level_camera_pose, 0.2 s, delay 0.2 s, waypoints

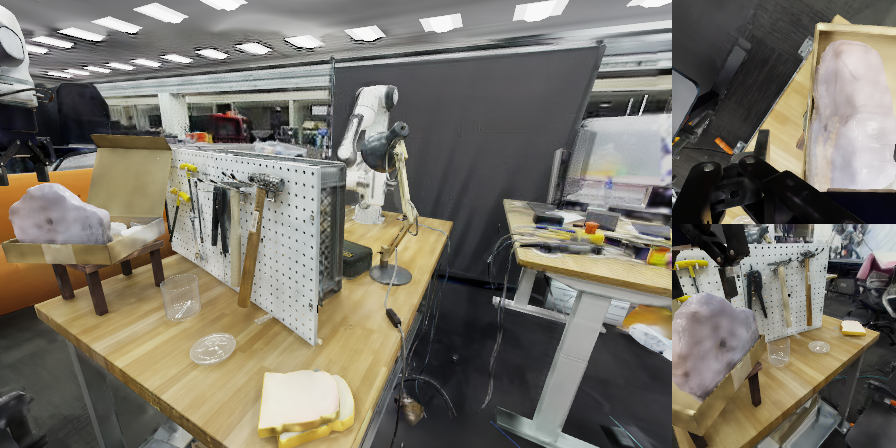R -694 125 620, -2 100 -7, -8 7 99, 87. Camera 464, 1 30 95, 100 -3 0
R326531405498600493492507599087

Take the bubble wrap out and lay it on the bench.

R328531407500600494492506599087
